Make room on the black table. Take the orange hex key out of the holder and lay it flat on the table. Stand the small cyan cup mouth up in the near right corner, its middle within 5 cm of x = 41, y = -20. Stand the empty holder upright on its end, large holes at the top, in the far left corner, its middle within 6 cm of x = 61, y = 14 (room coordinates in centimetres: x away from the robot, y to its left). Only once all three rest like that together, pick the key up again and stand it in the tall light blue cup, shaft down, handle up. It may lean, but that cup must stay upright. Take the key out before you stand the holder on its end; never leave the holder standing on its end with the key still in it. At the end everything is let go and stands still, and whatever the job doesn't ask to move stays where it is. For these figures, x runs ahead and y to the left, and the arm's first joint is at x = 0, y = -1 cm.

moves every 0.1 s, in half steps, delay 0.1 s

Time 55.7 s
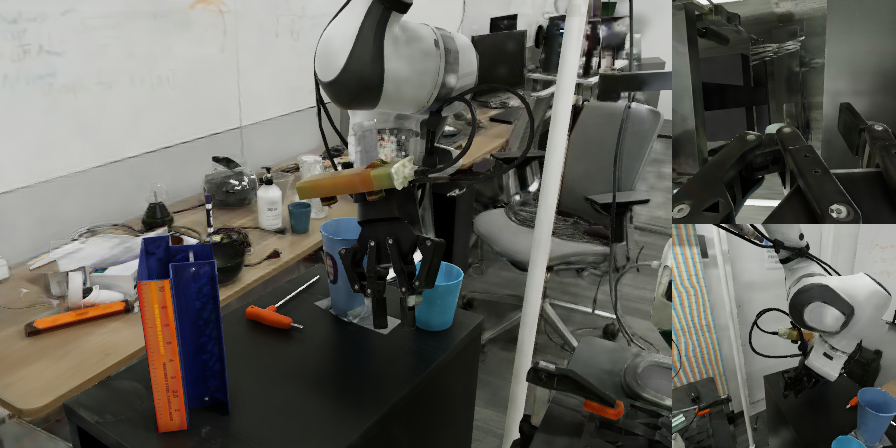C521 R516595412507590456421532553036e571448385

R395558657556478489500
R383558655554478493500
R371556647551480498500
R363554642550480500500
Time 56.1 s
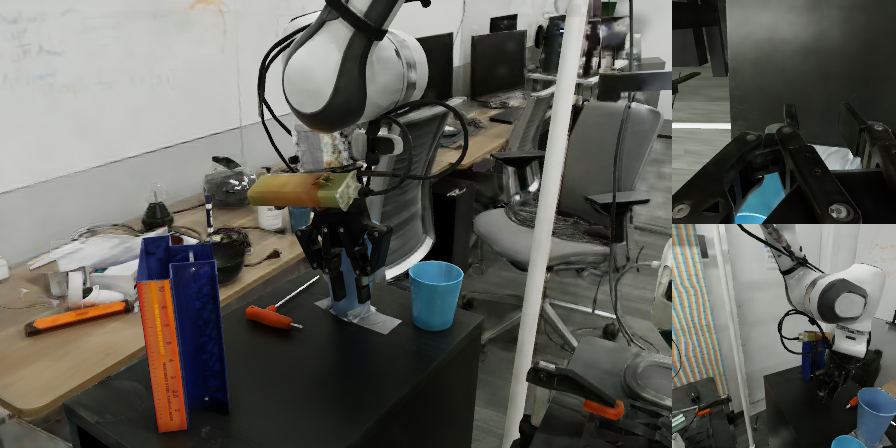C521 R505598432515598484419521554036e563452388

R362552626546480502500
R364550613541480504500
R386548589530482503500
R410548570522484501500
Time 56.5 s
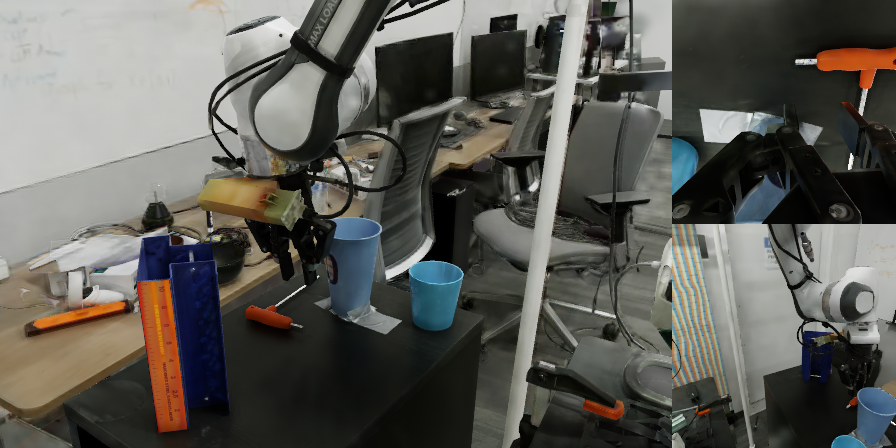C521 R487600451513599511415506552036e552459390

R441544546513488500500
R466542529507490499500
R480538516504492497500
R488536509502492496500
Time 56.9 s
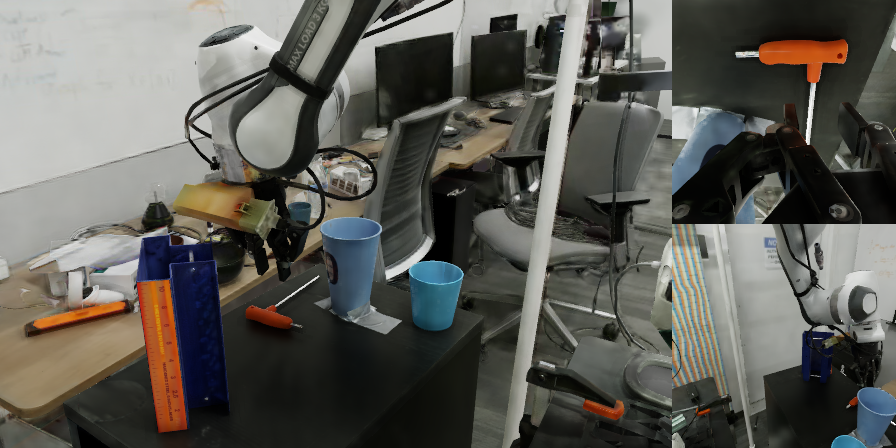C521 R477601458511597520413499549036e546465391

R490534506501492498500
R491534504499492497500
R492532502499494497500
R494524503
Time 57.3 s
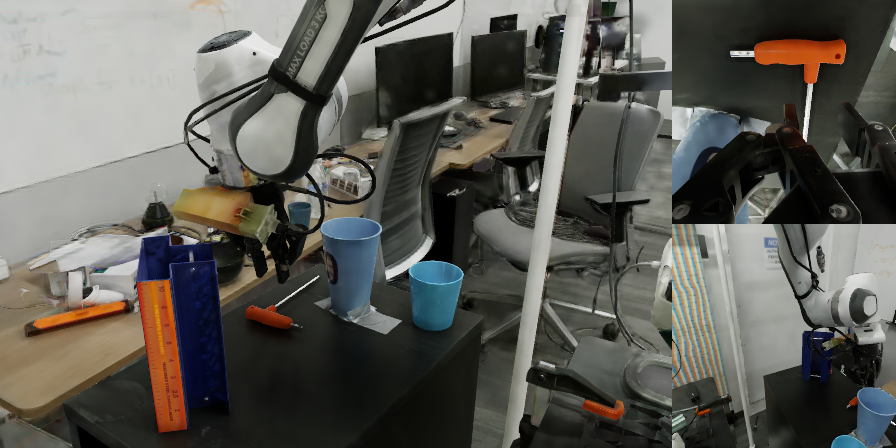C521 R476603459511597521412499548036e545466392

R494514503
R495502502
R497496501
R501492498
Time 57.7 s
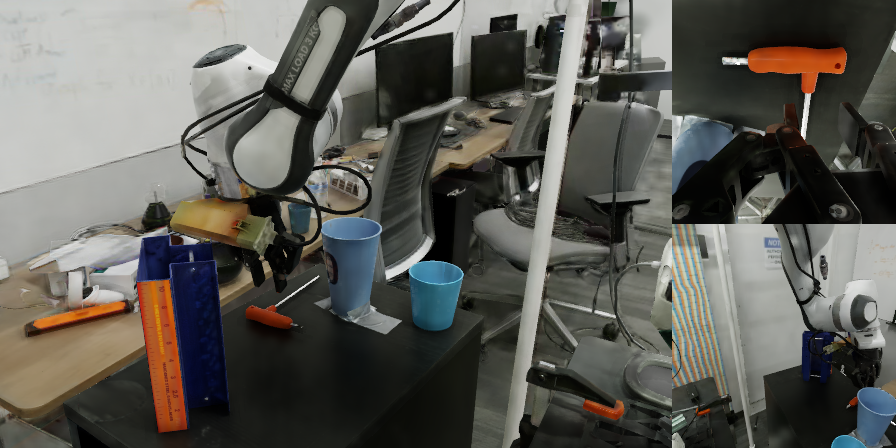C521 R475607459512597522412500547036e543469393

R504494497
R505496496
R505496496
R505496496
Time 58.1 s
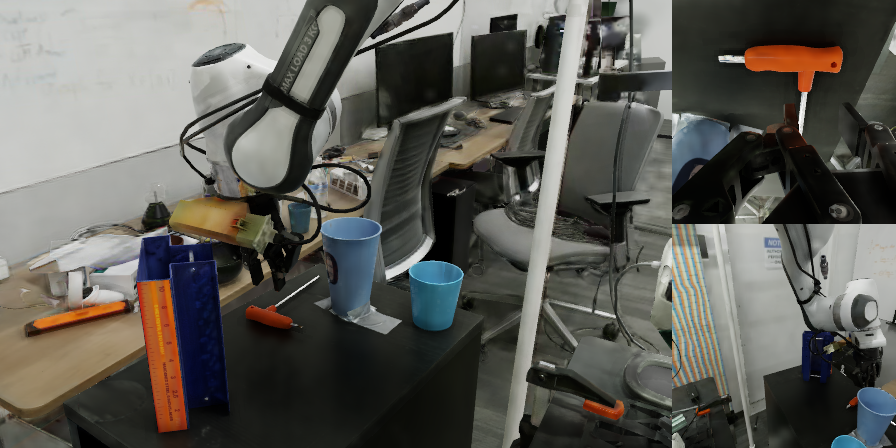C521 R475606460511597522411500546036e543469393

R505496496
R505496496
R505496496
R507516499
R509538505498498499500
R510556507
R508572515
R504568518
R499560520
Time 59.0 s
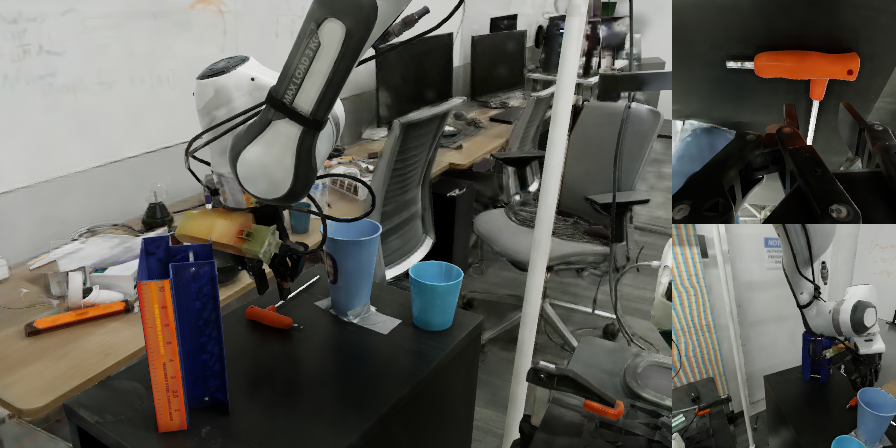C521 R477611459512597521411502546036e542471394

R492540519
R489526517
R487518516
R487516516
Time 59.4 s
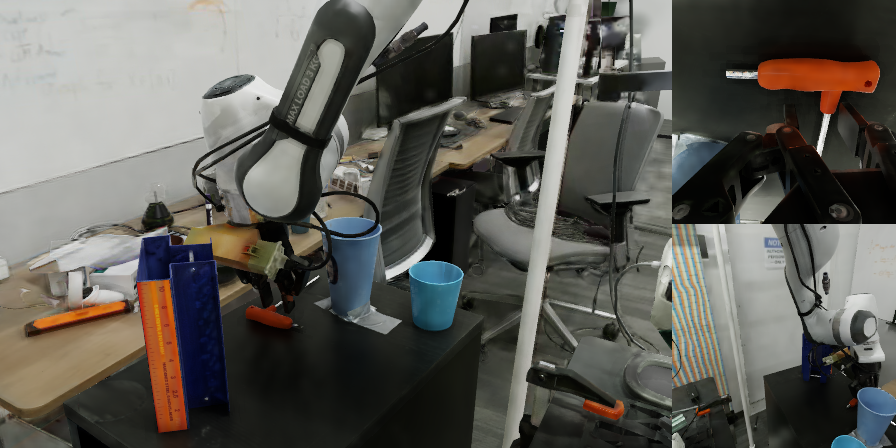C521 R478616460513597521411502545036e540473395

R488516514503500504464
R488518514503500504464
R491518513503500504467
R491518513501500503477
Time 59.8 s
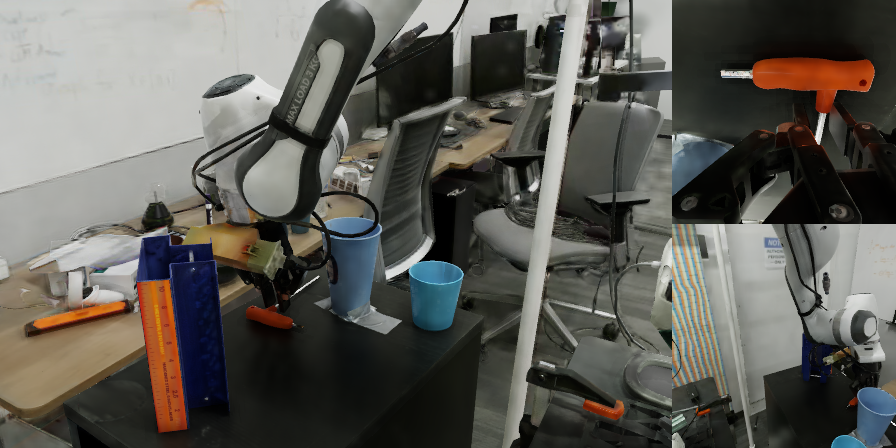C521 R477616460512597521411501545018e540474395

R494518511502500501486
R495518509502500501489
R497494505500500500489
R499470502500500500489
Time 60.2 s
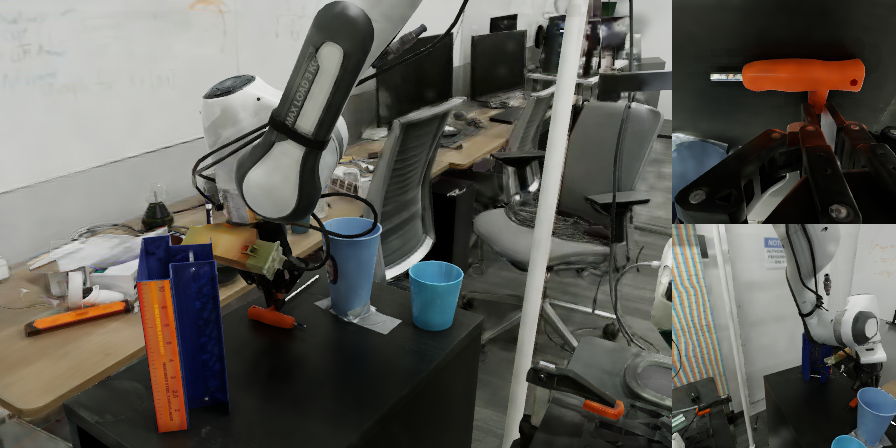C521 R477616461511597521411500545011e540474395

R503442499
R505416496
R508422493
R514438487
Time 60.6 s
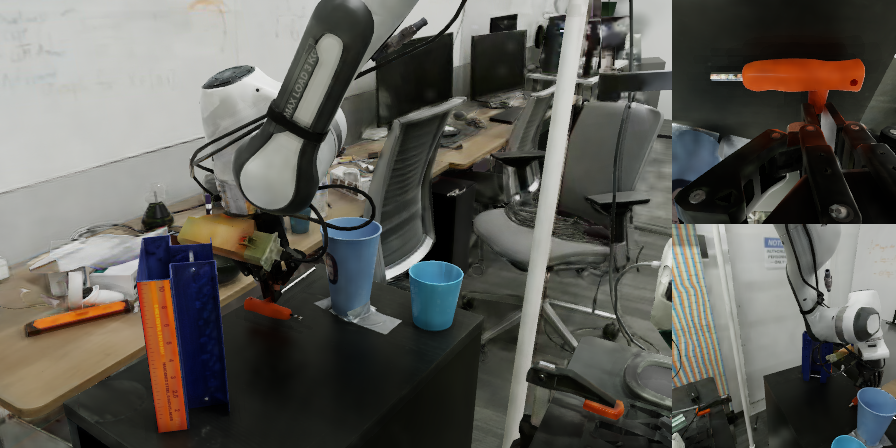C521 R475612463510597523411498545011e541473395

R521460482
R523476478496502495490
R523484478496502495490
R520482479496502495490
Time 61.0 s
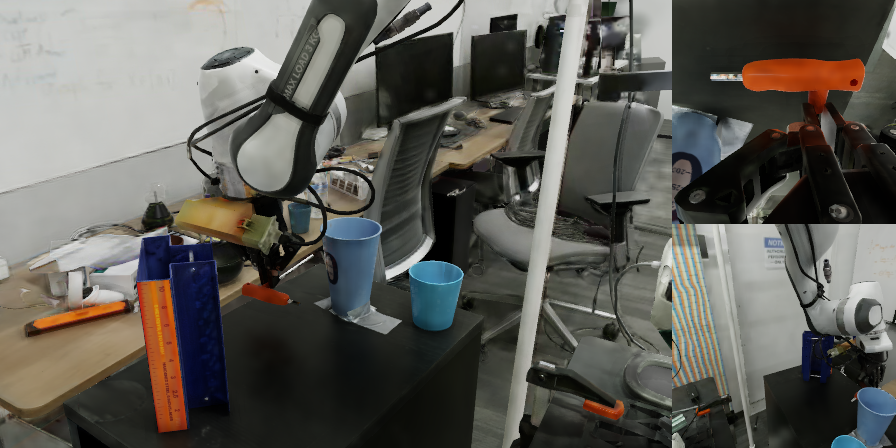C521 R475608464509597523411498545011e542470394

R516480483
R509482487
R505488491
R501496494
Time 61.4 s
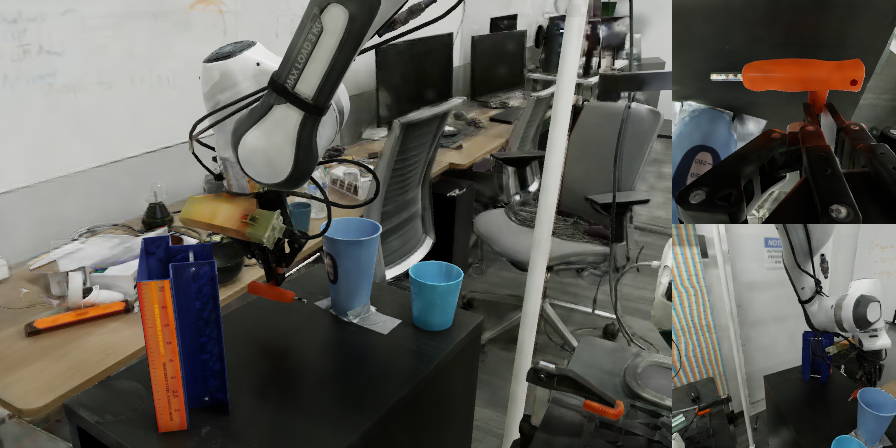C521 R477606462511597521411500546011e543468393

hold
R499506502
R498506504
R495504504
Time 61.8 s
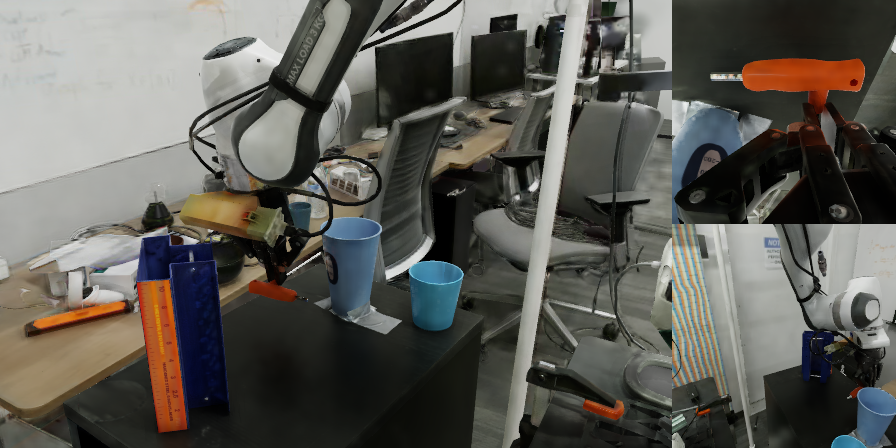C521 R478605461511597521411501546011e544467392

R495504504
R495504504
R495504504
R495504504
R495504504
R499530506
R501558507
R500568509
R496570512
R491548513
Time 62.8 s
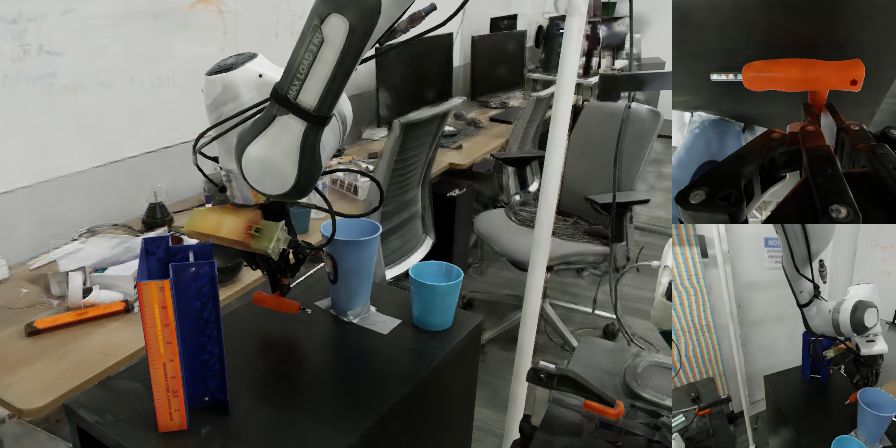C521 R479611460513597520411502545011e542470393

R488528514
R486512513504500505514
R487504511504500505514
R488508509504500505514
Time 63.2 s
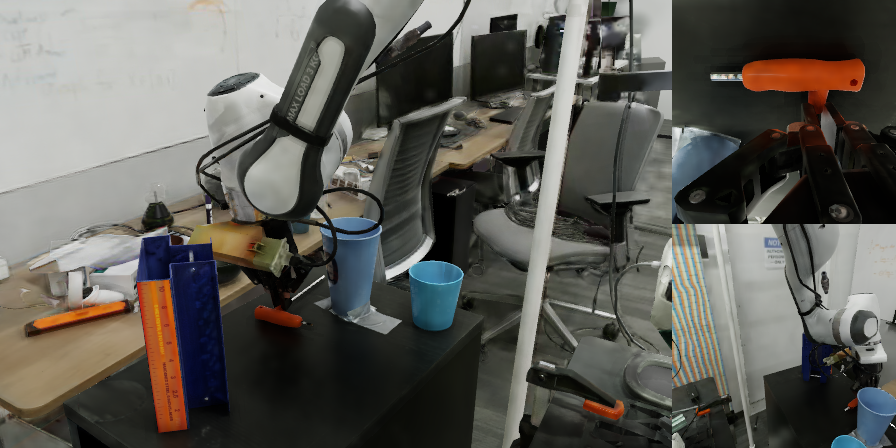C521 R480616460513597520411503545011e540473395

R491514509504500505506
R494518506
R495520504
R494516503
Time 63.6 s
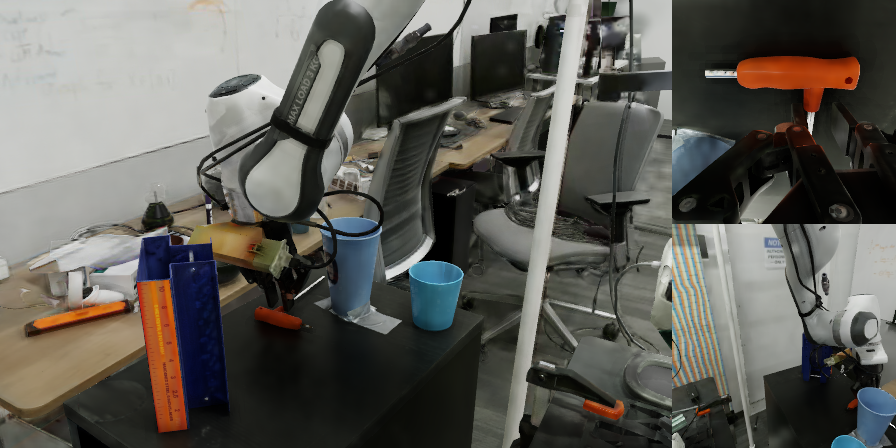C521 R479616461512597521411501545025e540473395

R494510503
R494506503
R494504503
R495504504
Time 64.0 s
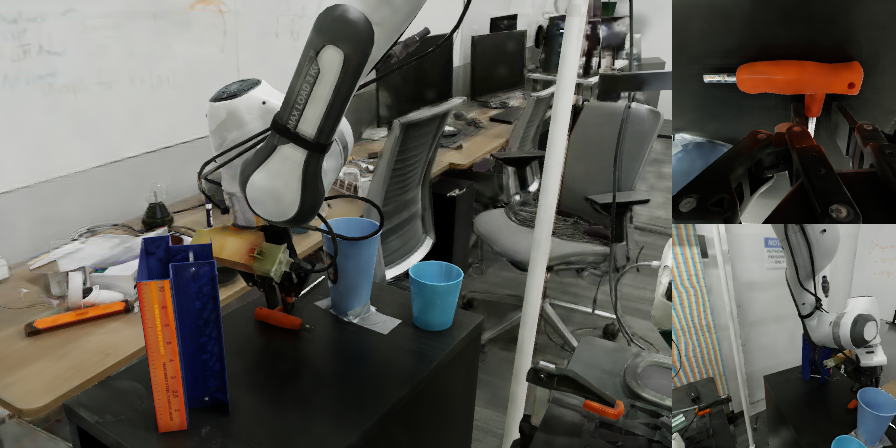C521 R479617461511597521410501544025e539474395

R496504503
R496504503
hold
hold
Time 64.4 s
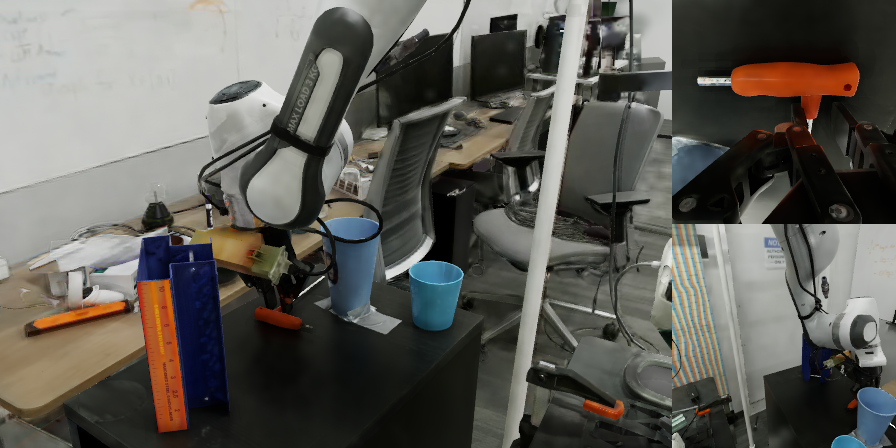C521 R478618461511597521411500545025e539475395

hold
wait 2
R507500499
R511502497
R511502497500500500475
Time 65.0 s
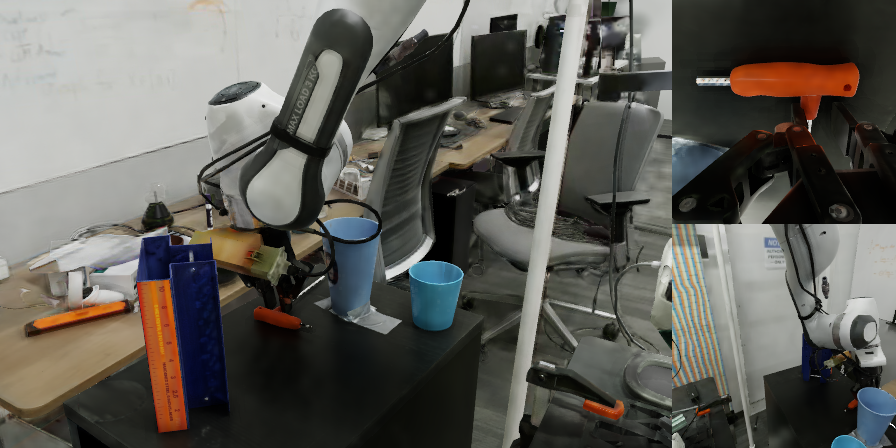C521 R478618462511597522411500545025e539475395

R510502494498500499475
R510502494498500499477
R508502493498500499487
R508502493498500499488
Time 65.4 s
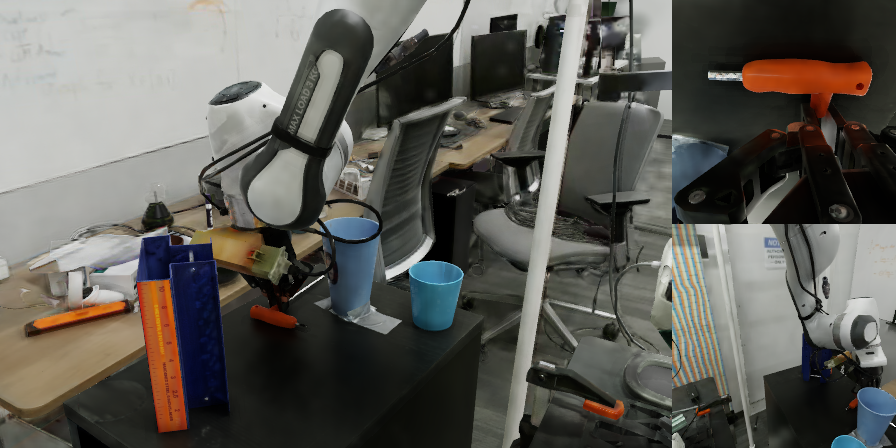C521 R478618462511597522411500545011e539475395

R508502493498500499488
R508502493498500499488
R508502493
R508502493
R508502493
R508502493
R511478492
R512456491
R511430492
R507402495
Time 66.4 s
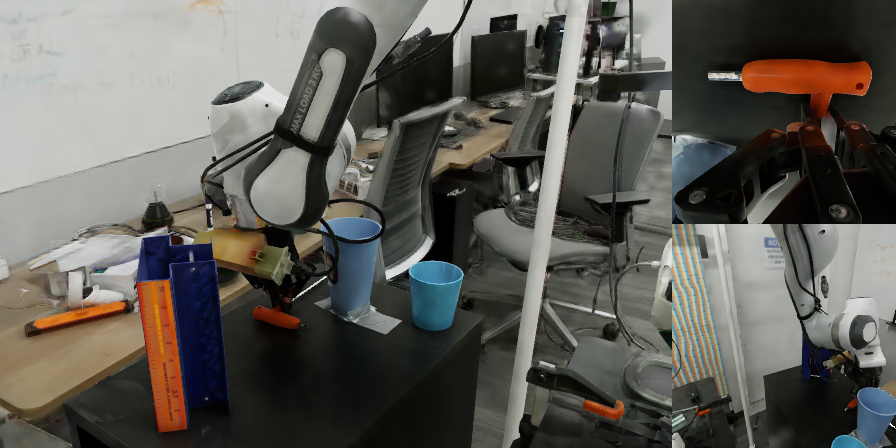C521 R480617461511597522411500545011e540474394

R503410499
R503430499
R502454496
R502472496
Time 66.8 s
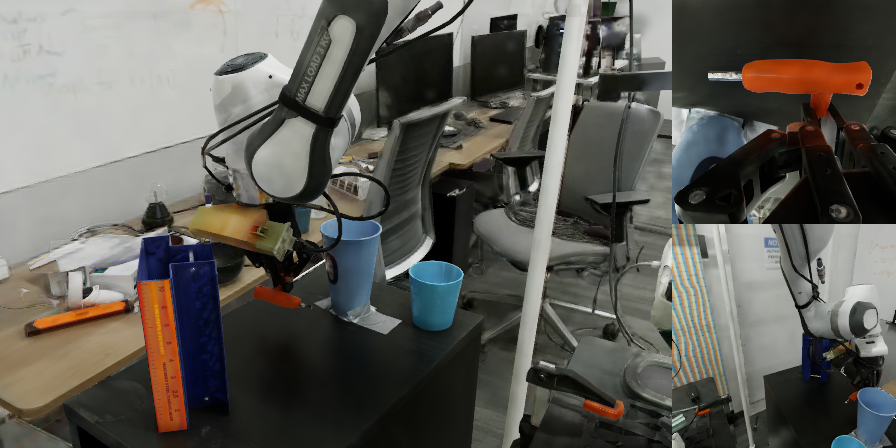C521 R480609461510597522411499546011e543468392

R498478499
R496478500
R495476502
R493480501
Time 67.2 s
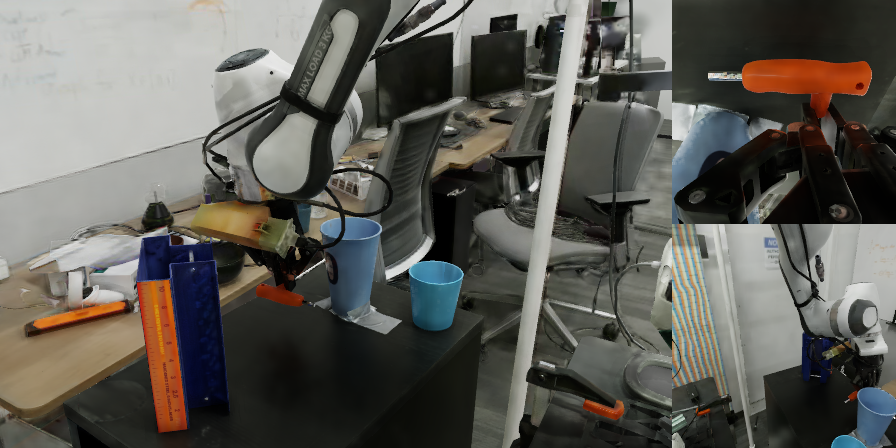C521 R481608460511597522411500545011e544467392

R495488502
R495496502
R496504503
R498506504
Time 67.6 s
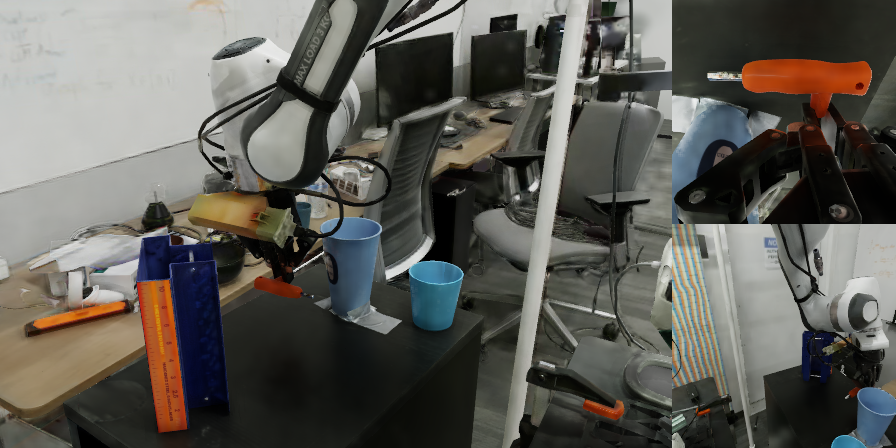C521 R480605460511597521411500545011e545466391

R497506505
R497506505
R497506505
R497506505
R498506504
R498506504
R499504502
hold
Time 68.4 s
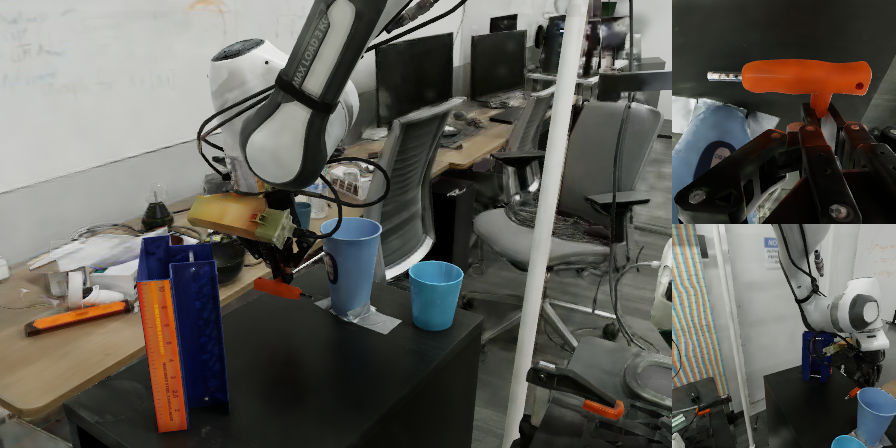C521 R480605461511597521411500545011e544466391

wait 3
R505476503498500499490
R511452508497502496490
R524408515492502494490
R535366519490504490490
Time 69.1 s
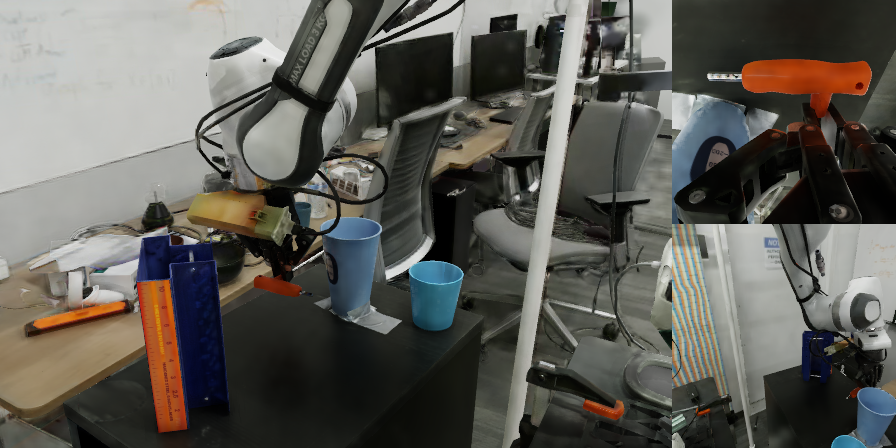C521 R480604462513597521411502546011e545466391

R556338523480506487490
R574324526470506484490
R589334516451506485490
R596350508439504487490
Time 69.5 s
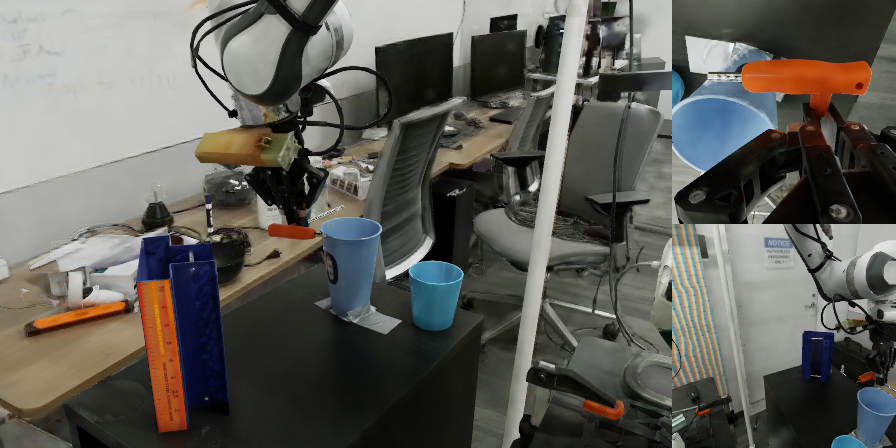C521 R488583466521597510413514548011e552460390

R580372491429500496490
R562388481427496504490
R538400471426492515490
R522406467429490523490
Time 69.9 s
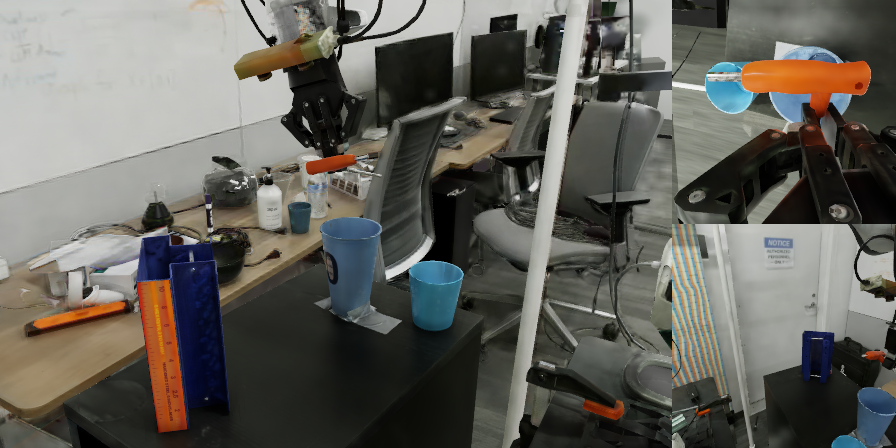C521 R501562463524594475414532540011e558458394

R510414469431488531490
R503416472435486536490
R501422478439484542490
R501424482441484546490
